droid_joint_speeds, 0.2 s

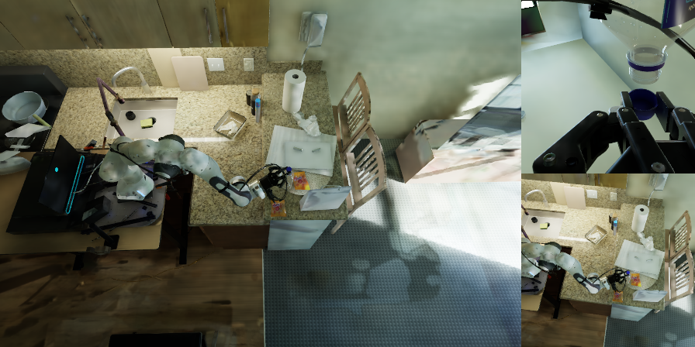R joints -20 56 2 -84 148 105 -155, 867 -157 320, 91 24 33, -26 96 5, 29. Camera 601 -813 1644, 8 45 -89, 99 -17 0

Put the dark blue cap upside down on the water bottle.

[0.01, 0.00, -0.01, 0.01, -0.01, 0.02, 0.00, 1.00]
